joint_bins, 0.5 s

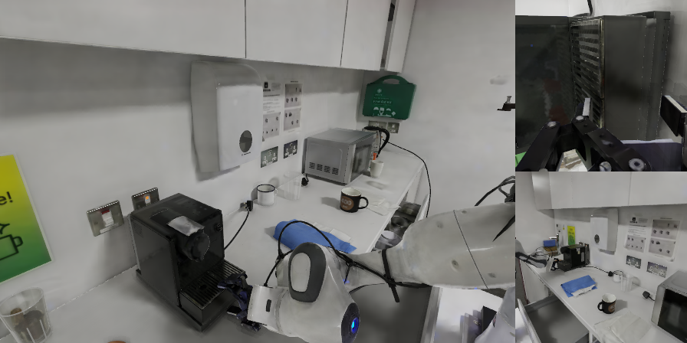R joints -88 -49 119 -105 -88 170 52, 612 455 53, 91 4 -42, -42 -3 -91, 70. Camera 230 783 594, 60 -72 -35, -76 -64 0

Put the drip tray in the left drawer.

121 126 131 134 132 131 123 224
